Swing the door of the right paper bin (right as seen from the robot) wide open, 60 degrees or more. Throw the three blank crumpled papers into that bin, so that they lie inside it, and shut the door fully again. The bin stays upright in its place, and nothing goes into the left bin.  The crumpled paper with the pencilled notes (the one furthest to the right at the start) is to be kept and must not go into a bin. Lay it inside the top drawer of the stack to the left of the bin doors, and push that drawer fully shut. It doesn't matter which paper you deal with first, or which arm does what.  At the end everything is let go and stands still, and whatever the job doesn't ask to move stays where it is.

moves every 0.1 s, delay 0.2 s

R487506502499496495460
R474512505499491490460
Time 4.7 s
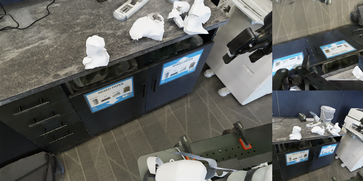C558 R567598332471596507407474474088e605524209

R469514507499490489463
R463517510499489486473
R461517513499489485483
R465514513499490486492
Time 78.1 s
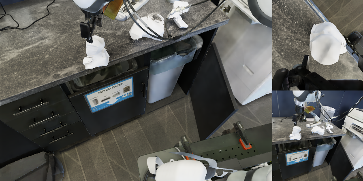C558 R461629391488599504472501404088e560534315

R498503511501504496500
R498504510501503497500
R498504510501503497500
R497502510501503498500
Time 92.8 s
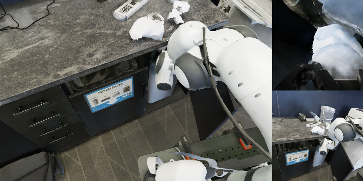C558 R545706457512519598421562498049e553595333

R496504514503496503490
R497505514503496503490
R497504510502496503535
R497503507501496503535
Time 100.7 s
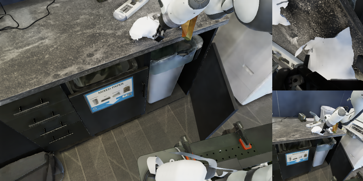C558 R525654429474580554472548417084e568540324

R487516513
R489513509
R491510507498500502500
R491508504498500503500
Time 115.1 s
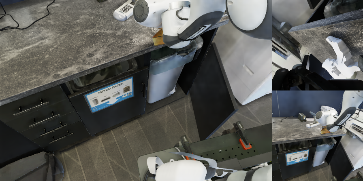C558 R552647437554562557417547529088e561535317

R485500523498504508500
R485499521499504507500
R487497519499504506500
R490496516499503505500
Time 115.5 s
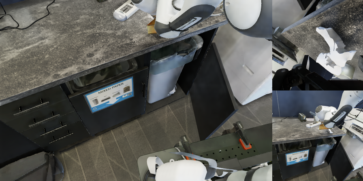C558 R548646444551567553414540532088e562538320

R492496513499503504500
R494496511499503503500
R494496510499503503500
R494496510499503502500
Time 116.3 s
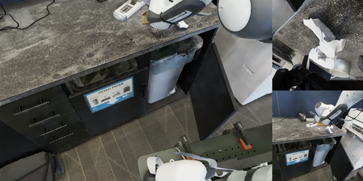C558 R544644449549572550413534535088e562543323

hold
R500498501
R500497501
R500497501
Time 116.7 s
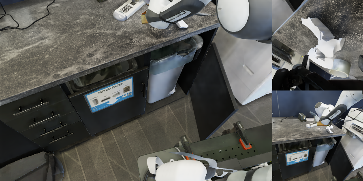C558 R544644450549572550413534536088e562543324

hold
hold
hold
hold
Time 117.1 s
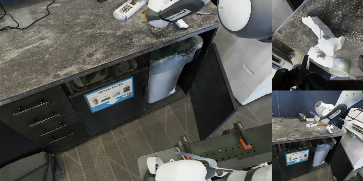C558 R544644450549572549413534536088e562544324

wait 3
R508511506500503500500
R516522513501506500500
R516521513501505500500
R517524516501505500500
R516524518502504500500
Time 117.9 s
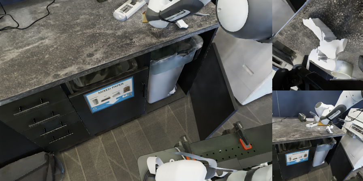C558 R547647452550572547414535538088e563547326

R515521518502503500500
R514520517502503500500
R511516516
R508513514
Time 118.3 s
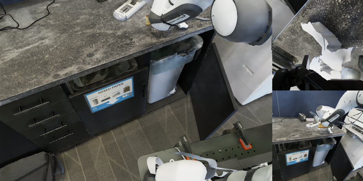C558 R552655455552573545416535541088e563553330

R506509512
R505507511
R503504509
R501501507
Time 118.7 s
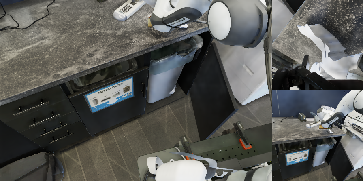C558 R554658458553573544416535542088e564557332

R500500506
R499499505
R499499504502499500460
R500499504502499500460
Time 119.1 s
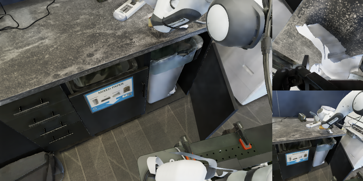C558 R555659459553572544417535543088e564559333

R499499503502499500460
R498500503501499500460
R498500502501499500460
R498500501501499500460
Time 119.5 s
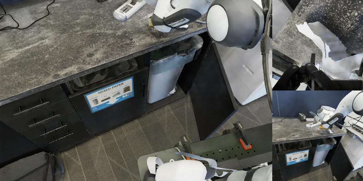C558 R555659460553572545416535543056e564559333

R499500500501499501460
R499501499500500501460
R500501498500500501462
R501501498500501500462
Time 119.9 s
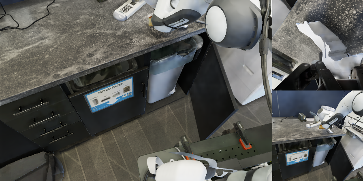C558 R555659460552572546416534542038e564559332

R501501498500501500462
R501501498
R501501498
R501501498
R501501498
R501495497
R502489495
R504475492
R505462489
R505464489
R505472489
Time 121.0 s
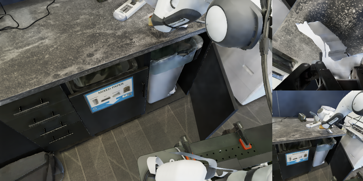C558 R555656460552572547416533543038e564557332

R505483488
R504492489
R504495490
R503494492
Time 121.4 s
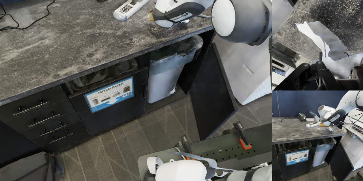C558 R555651459552571547416533543038e565553330

R502493494
R501493496
R501495498
R501498499
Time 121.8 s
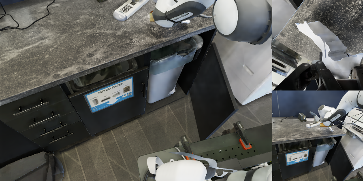C558 R556650458553572546416534543038e565551330

hold
R501502501
R500502502
R499501502
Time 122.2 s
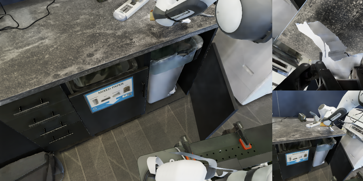C558 R556649457553572545416534543038e565550329

R499501502
R499501503
R499500503
R500500503
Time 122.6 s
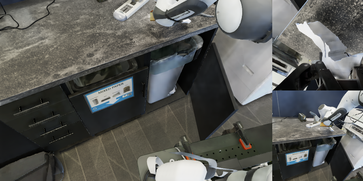C558 R556649457552572546416534543038e565550329

R500500503
R500500503
R499500503
R499500503
R499500503
R499501502
R499501502
R499502502
R500502502
R500501501
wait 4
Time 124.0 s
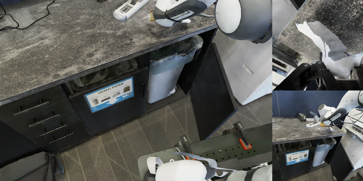C558 R556649458552572546416534543038e565551329

R507503487501500498490
R514507474502501496490
R520510461503502495490
R518506463503503497490
R519504458504503497490
R520502454504503497490
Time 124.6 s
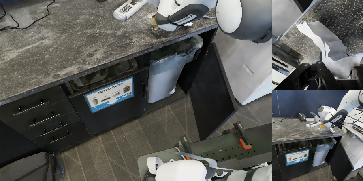C558 R560654453556569546418538543038e565549328

R523504448505503496490
R519502456504502497490
R519505455504502498490
R520507454504502498490
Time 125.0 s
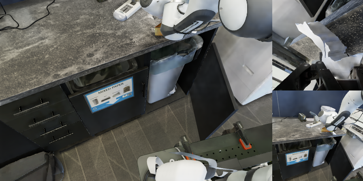C558 R564656445560565547421541545038e564545326

R522511450504502497490
R518508458503501499490
R520517453502502499490
R522527449501502499490e491488487
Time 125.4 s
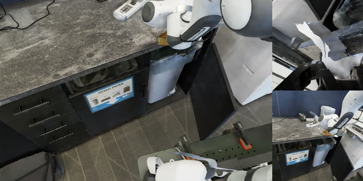C558 R568658437563559549423544547038e563542323

R524535445501501498490
R520532452
R515532461501500500490
R512531470502499501490
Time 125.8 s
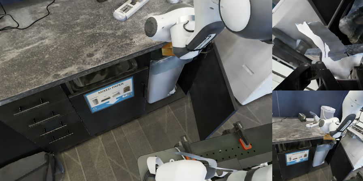C558 R573665427566556550425546547038e561540321

R511536473502498501490
R510528479
R506532486502497502490
R501536493502494502490
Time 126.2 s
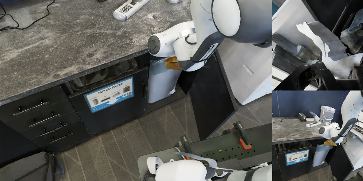C558 R576675419566555551425548545038e559543322

R499542496502493502490
R500533498502495502490
R495532509504493501490
R490531519506489501490
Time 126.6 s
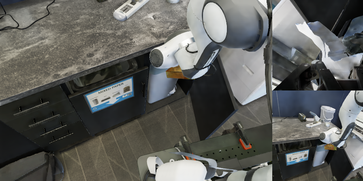C558 R576687416562555556422549539038e557549325

R486533526507487501490
R484532531508485500490
R482531535508484500490
R483526534508485500490
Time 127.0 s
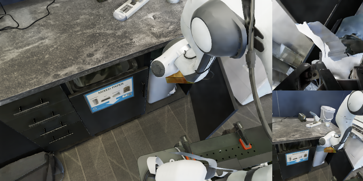C558 R572696422555551566418548531038e554558328

R482522537509485500490
R480519540509484499490
R482516538509485499490
R481514539510485499490
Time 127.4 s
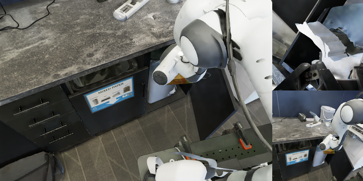C558 R566702433544544578415548520038e551570330

R480513541510484499490
R482511539510485499490
R481510541511485499490
R481509540511485498490
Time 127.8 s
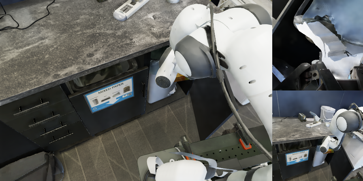C558 R560706442532538587414549511038e551579331

R482508539510486499490
R488506529508490500490
R491505525507491500490
R493504523506492500490e512525503
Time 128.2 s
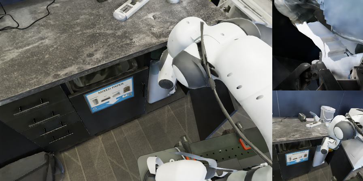C558 R554708453520528594414552503038e551590332

R494503522505493501490e514523504
R496502520505494501490
R497502517504496502490
R497502514503496502490
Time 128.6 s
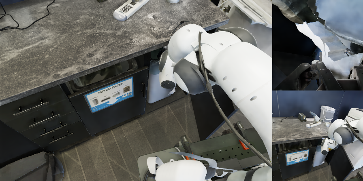C558 R550709459512522597416554498038e553597332

R496503512503496502490
R496503511502496502490
R497503511502496502490e512513502
R499502509502497502490
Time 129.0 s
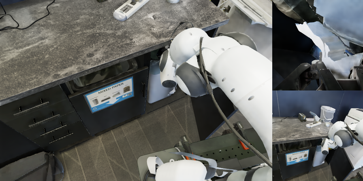C558 R548709463508519598416554496038e556602333

R501502506501499502535
R503501504501500502535
R502501502500500502535
R501501501500500501527
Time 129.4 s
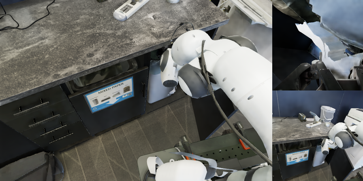C558 R548710465506518598416554495042e557604333

R502501501500500501518
R502501501500500501510
R502500501
hold
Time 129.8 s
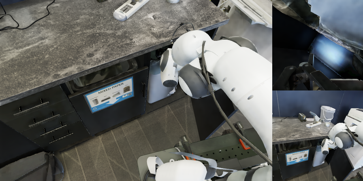C558 R548710465506518598416554495073e558604333

hold
hold
hold
hold
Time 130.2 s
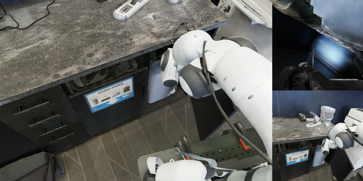C558 R548710465506518598416554495074e558605333

hold
hold
hold
hold
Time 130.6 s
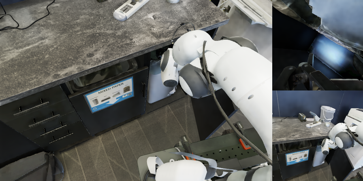C558 R548710465506518598415553495074e558605333

hold
R509499488495502500460
R519498476490504499460
R528497465485506499460
R533492459482508499460
R535486455480510500460
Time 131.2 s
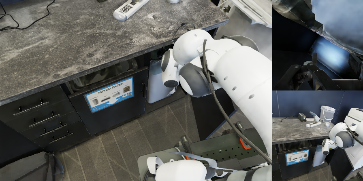C558 R552712462507522597415553494051e558601334

R535484454480510500460
R538483452480512501468
R541484451479513501477
R538485455481512501486
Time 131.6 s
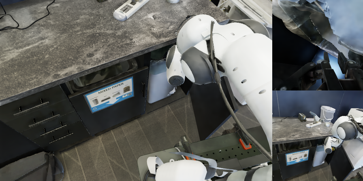C558 R559711454513537592415552491018e558590335

R540485457481513502500e516448500
R542485457480514503500e521451501
R535487464483512502500
R534486468482512505500
